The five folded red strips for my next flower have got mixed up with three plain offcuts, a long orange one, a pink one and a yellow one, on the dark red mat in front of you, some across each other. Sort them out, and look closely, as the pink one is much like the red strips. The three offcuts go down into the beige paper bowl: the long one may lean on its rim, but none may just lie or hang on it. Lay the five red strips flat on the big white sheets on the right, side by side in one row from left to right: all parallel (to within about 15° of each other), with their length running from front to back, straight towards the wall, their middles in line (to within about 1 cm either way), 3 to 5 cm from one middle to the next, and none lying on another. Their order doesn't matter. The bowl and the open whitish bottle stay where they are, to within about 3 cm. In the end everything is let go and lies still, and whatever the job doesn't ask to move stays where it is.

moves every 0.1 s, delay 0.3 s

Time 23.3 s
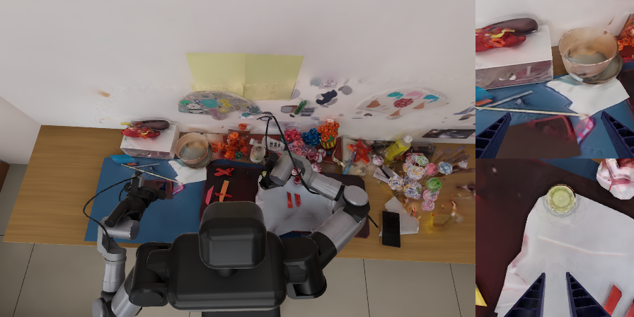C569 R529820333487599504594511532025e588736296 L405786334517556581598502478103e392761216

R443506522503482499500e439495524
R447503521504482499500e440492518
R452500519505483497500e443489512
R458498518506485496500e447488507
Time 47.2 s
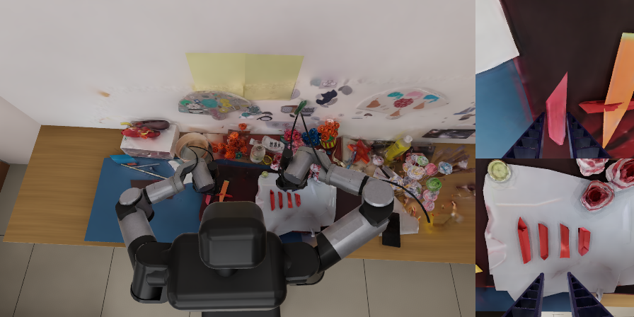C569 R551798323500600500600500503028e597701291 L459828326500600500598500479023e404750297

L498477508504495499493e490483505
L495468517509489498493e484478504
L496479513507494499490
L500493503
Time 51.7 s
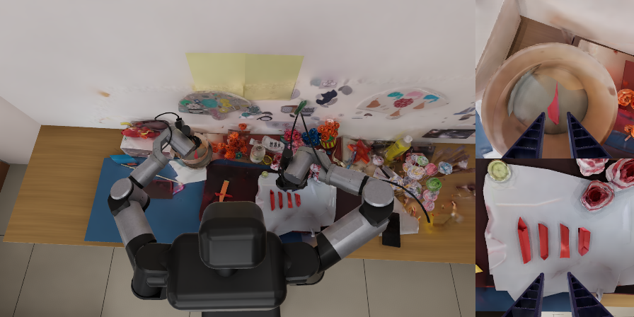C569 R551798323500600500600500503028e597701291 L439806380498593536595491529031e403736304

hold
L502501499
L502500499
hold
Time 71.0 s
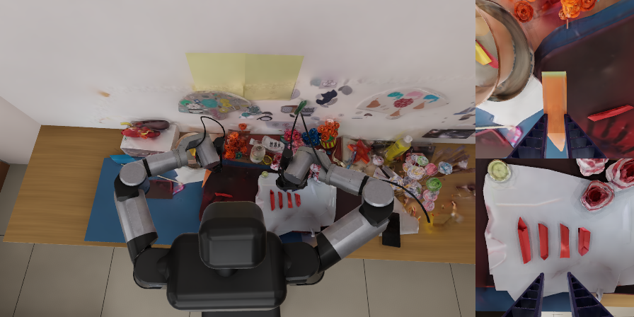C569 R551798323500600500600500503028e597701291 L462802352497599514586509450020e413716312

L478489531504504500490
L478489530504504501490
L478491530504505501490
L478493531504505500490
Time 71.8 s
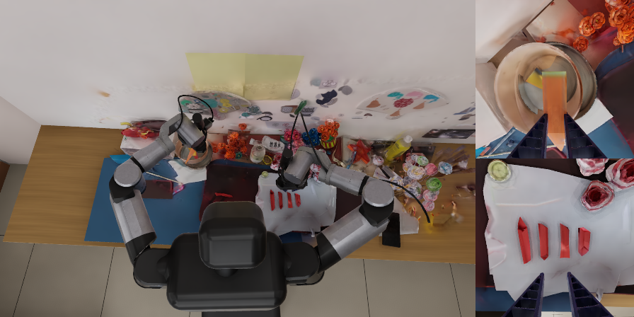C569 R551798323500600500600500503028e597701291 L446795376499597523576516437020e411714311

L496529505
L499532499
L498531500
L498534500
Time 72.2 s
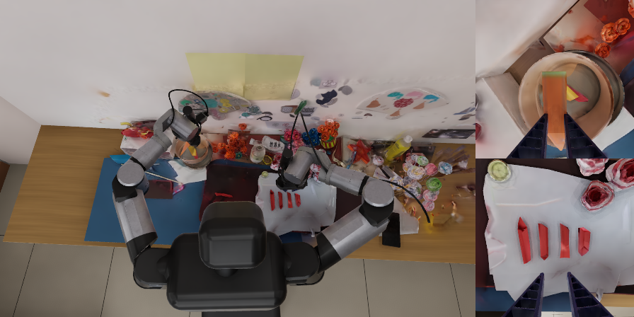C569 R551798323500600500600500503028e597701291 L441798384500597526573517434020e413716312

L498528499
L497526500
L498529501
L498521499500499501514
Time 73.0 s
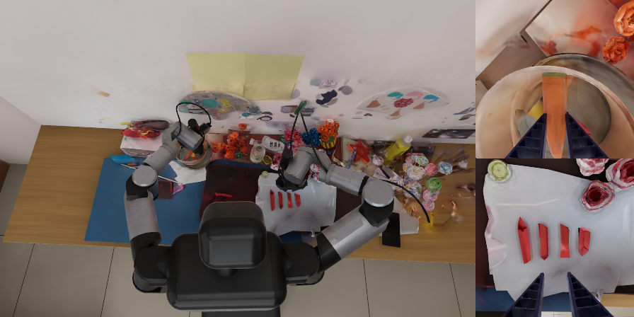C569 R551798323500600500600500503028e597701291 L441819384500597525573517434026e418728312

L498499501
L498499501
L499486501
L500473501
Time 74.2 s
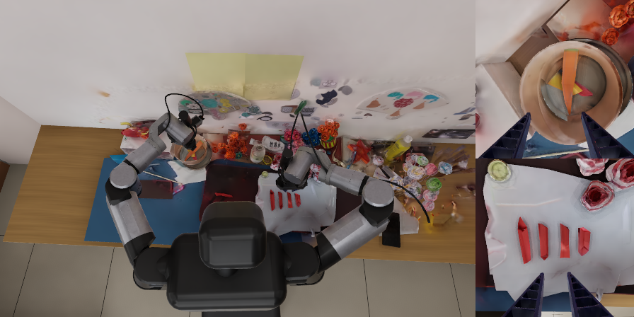C569 R551798323500600500600500503028e597701291 L435795380499597526573518435060e406714309

L504501498
L503501499
L502500499
hold
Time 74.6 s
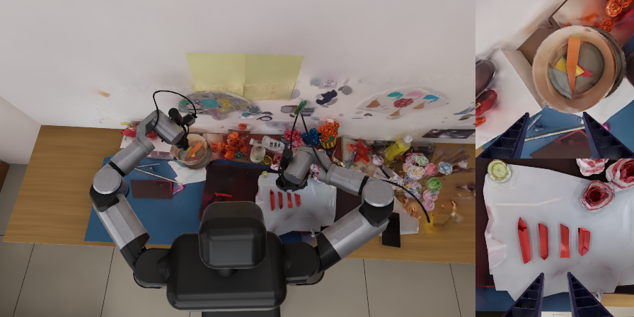C569 R551798323500600500600500503028e597701291 L430785376499596526573519434062e399708305

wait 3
R498501501500499500500e499501502
R492504505500495500500e494503508
R483508509500489500500e487507516
R475512513500484500500e479511523
R467515515500479500500e472513528
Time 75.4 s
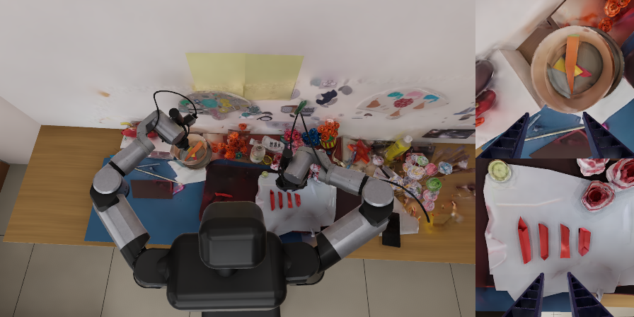C569 R550799323500600500600500505028e596702292 L431785376499597526573518434062e399708305

R460517516500476500500e465516530
R452519515500473500500e458518530
R447521512500472500500e452519529
R442522508500470500500e447520525
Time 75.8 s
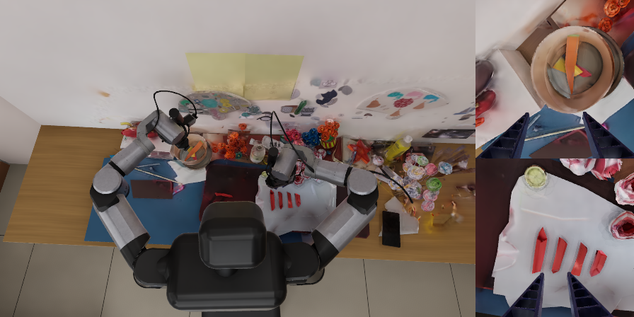C569 R539804329500600500595500531028e587706302 L431785376499597526573518434062e399708305

R440522503501469500500e444520520
R439521498501470499500e442520515
R440520493501471499500e443519509
R443519489501472500500e446517503
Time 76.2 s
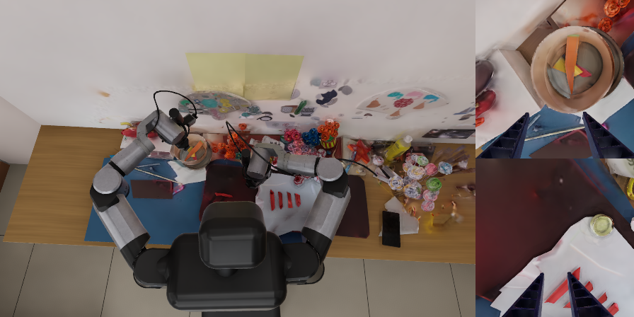C569 R516813333500600500573500568028e567714313 L431785376499597526573518434062e399708305

R448516486501475500500e451514499
R455513486501478499500e456513496
R463511487501482499500e464510494
R473508489501487500500e474507495
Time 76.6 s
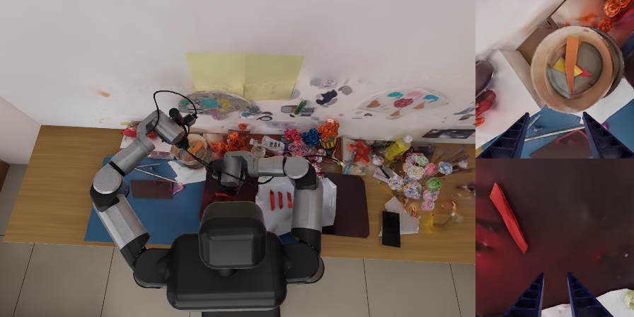C569 R492821330500600501539499592028e545722317 L431785376499597526573518434062e399708305

R485504494501492500500e485504497
R494501498501497500500e494501498
hold
hold
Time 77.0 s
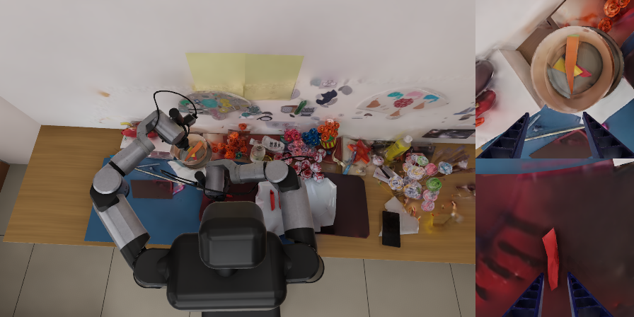C569 R478825325500600502516498599028e532725316 L431785376499597526573518434062e399708305

hold
hold
R499502500
R499503500
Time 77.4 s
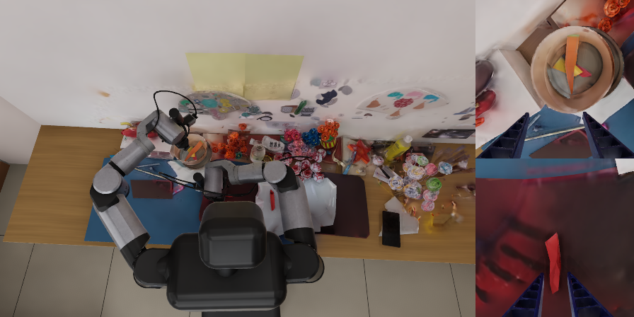C569 R477825325500600503515497599028e531726316 L431785376499597526573518434062e399708305

R500504500499499500500
R501504500
R500504499
R500504498500499499500
R500505499
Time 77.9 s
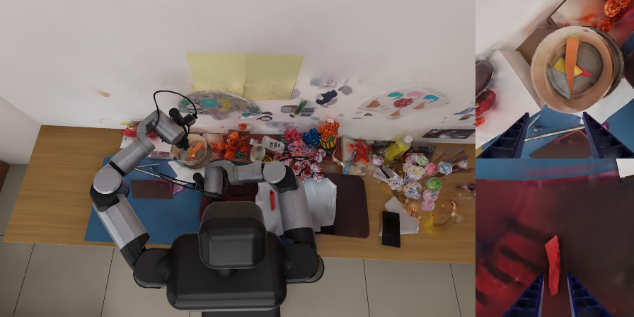C569 R477825325500600503514497599028e531726316 L431785376499597526573518434062e399708305

R501503500
R501503500
R501504499
R500504499
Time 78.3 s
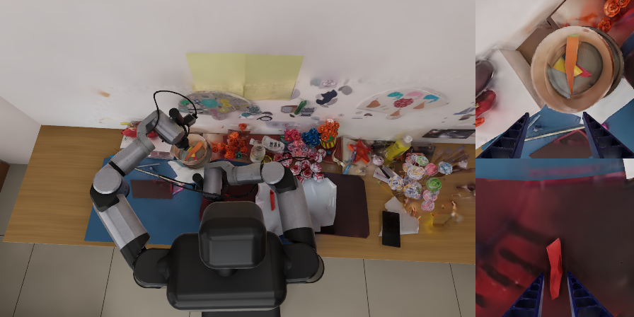C569 R477827325501600503512497599028e530727315 L431785376499597526573518434062e399708305

R500504500
R500504500
R501504500
R500500500
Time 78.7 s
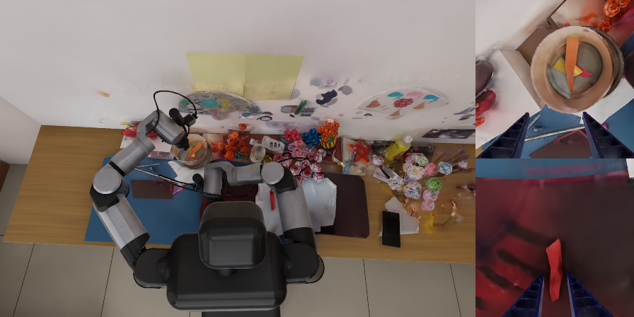C569 R477828325501600503512497599028e530727315 L431785376499597526573518434062e399708305

hold
R500499500
hold
R500501500500500500489
R500502500500500500489
R500502500500500500483
R501501500500500500489
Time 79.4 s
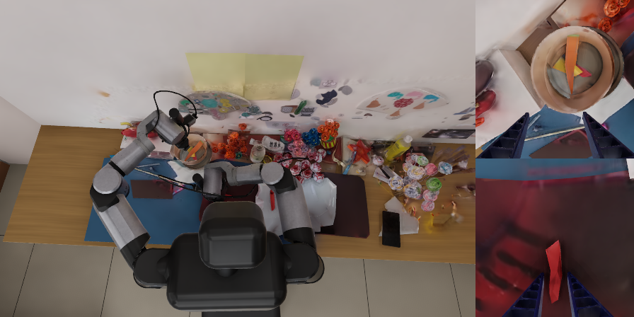C569 R477828325501600503512497599026e529728315 L431785376499597526573518434062e399708305

R501495501500500500493
R501489501500500500493
R509477500500507500493
R517469498500514500490
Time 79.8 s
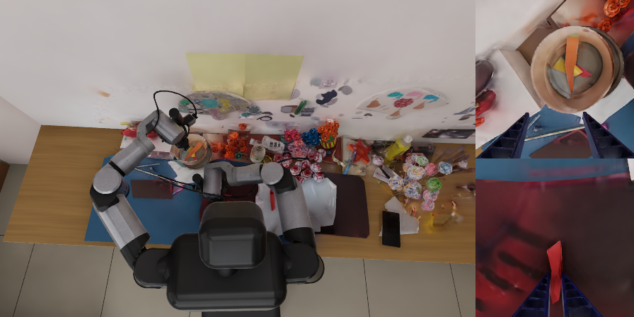C569 R477828325501600503512497599014e530727315 L431785376499597526573518434062e399708305

R512479500500509500490
R502493499
hold
hold
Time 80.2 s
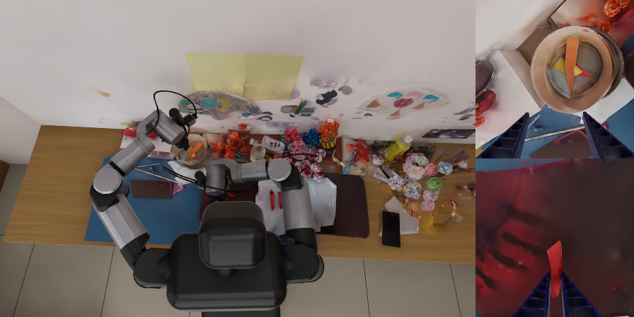C569 R481819325501600503523497597014e534722317 L431785376499597526573518434062e399708305

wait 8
R501500499500502501490e503501500
R505501497499507501490e510505501
R512503496497514502490e520512501
R518505494496520503490e530517500
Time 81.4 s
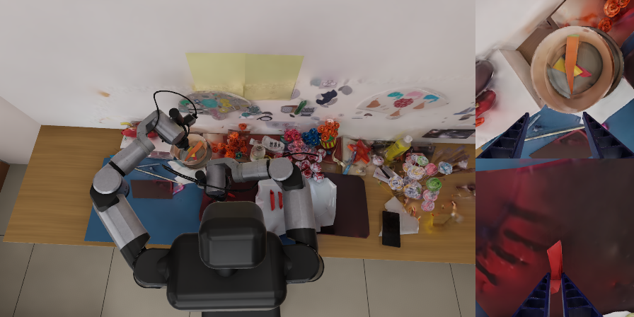C569 R481818324501600502524497597014e536722317 L431785376499597526573518434062e399708305

R524506494496526503490e538520497
R529506492496530503490e544522494
R535506493496532502490e548523489
R540506494497534501490e549523485
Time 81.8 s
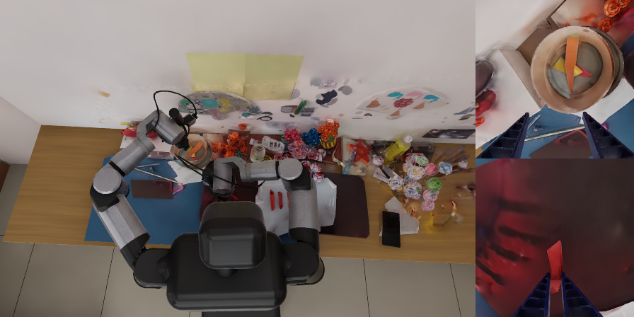C569 R486819323498600499546502589014e544727316 L431785376499597526573518434062e399708305

R543506496498535500490e549521481
R545505496499534499490e547517478
R546505496500533498490e543514476
R544504496501529497490e537510477
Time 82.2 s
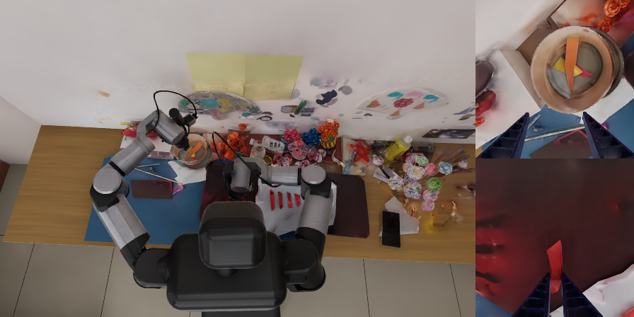C569 R501822320495600497582506557014e563735311 L431785376499597526573518434062e399708305

R538503496501524497490e529507479
R529501496501518497490e521504484
R518501497500510498490e512502490
R507500499500504499490e505501496
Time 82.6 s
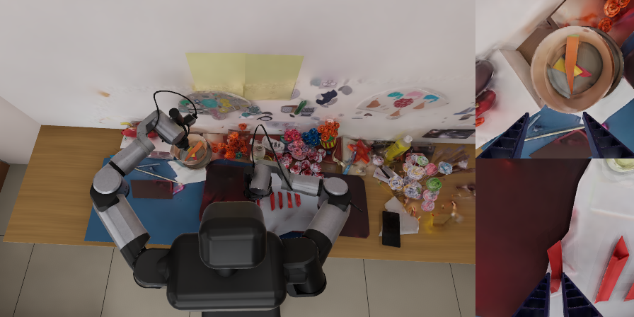C569 R519823319498600499599502516014e578740302 L431785376499597526573518434062e399708305

R502500500
hold
hold
hold
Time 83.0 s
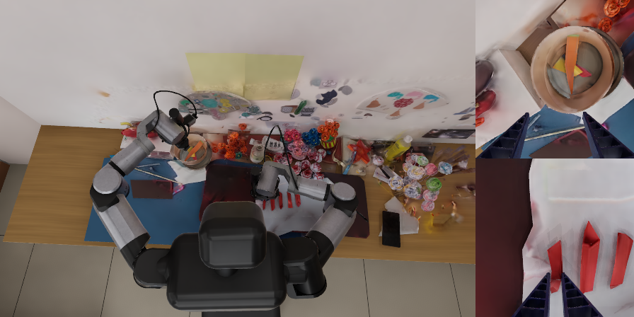C569 R526823318500600500600500503014e583741298 L431785376499597526573518434062e399708305

R500505500
R500509500
R500510499
R501509500
R501505500500500501514
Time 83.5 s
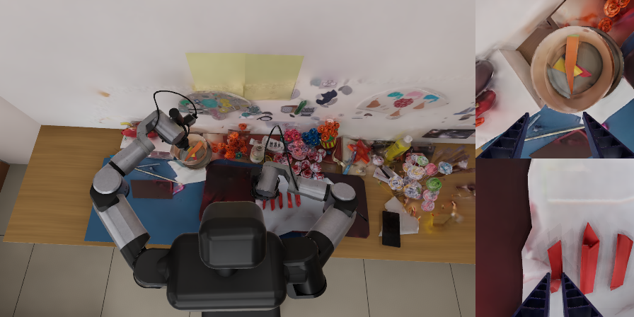C569 R526824318500600500600500503014e583742298 L431785376499597526573518434062e399708305

R500502499500500501507
R501501500500500500505
hold
hold
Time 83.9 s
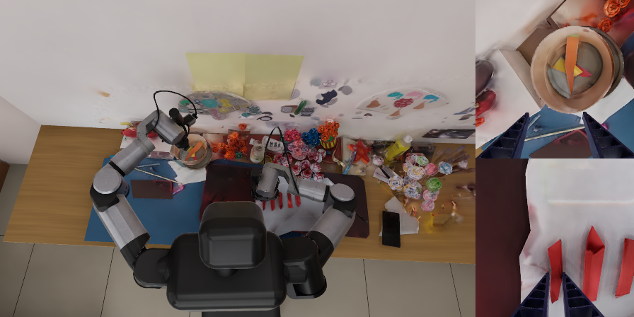C569 R526827318499600500600501503020e583743297 L431785376499597526573518434062e399708305

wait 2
R500495500
R500489500
R512469502501500500530
R525454504501500500530
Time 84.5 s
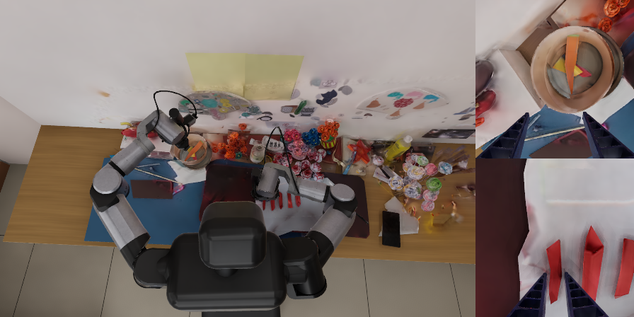C569 R526827318500600500600500503022e584742297 L431785376499597526573518434062e399708305

R531447508501500500518
R530448506
R518469505
R505490503
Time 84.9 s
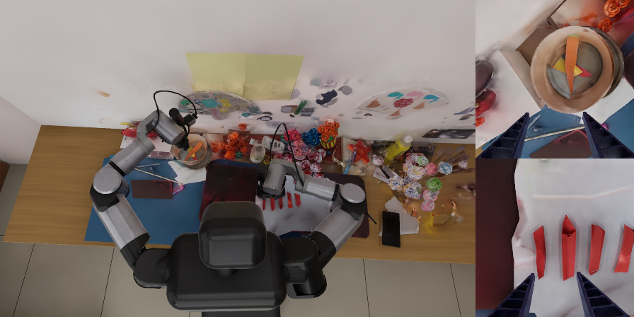C569 R532814318500600499600500503050e589735296 L431785376499597526573518434062e399708305

hold
hold
hold
hold
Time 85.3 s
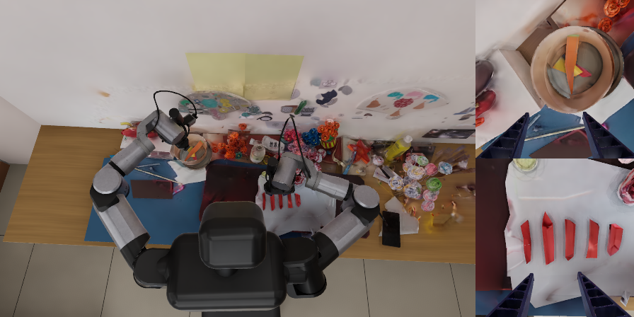C569 R539804319500600500600500503051e595727294 L431785376499597526573518434062e399708305

hold
hold
hold
hold
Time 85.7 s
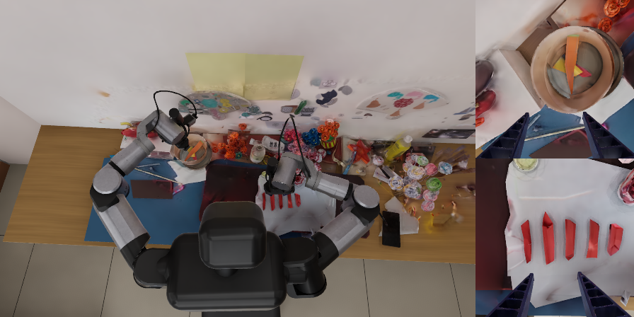C569 R538804319499600500600501503051e594727294 L431785376499597526573518434062e399708305

hold
hold
hold
hold
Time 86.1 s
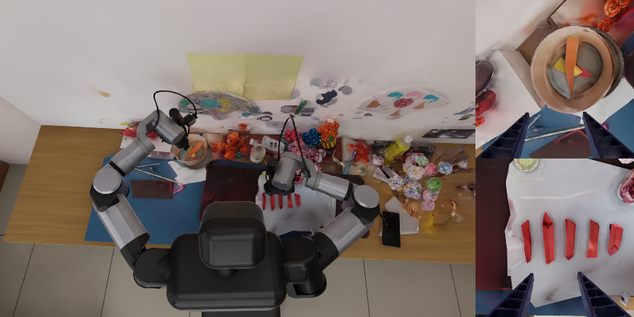C569 R538804319499600500600501503051e594727294 L431785376499597526573518434062e399708305

done
